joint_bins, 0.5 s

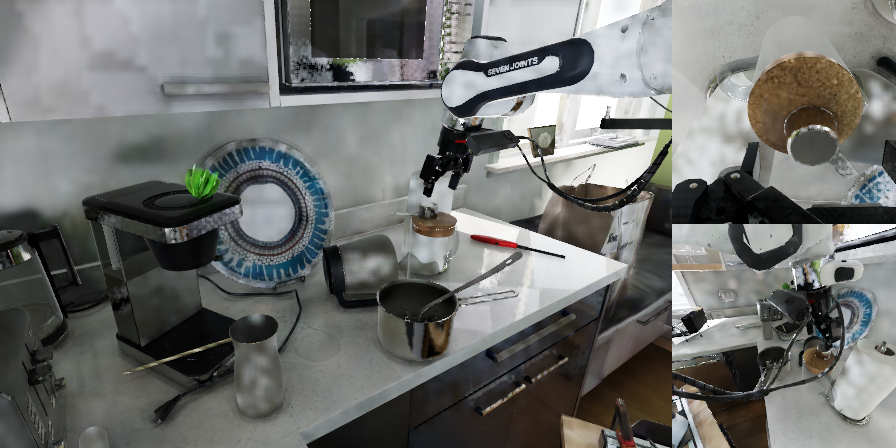R joints -19 0 -22 -102 4 117 -14, 487 -399 281, 21 -12 -97, 47 88 -1, 87. Camera 321 526 559, 40 -84 -37, -90 -43 -1

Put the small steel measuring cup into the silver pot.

128 128 128 127 128 129 128 254
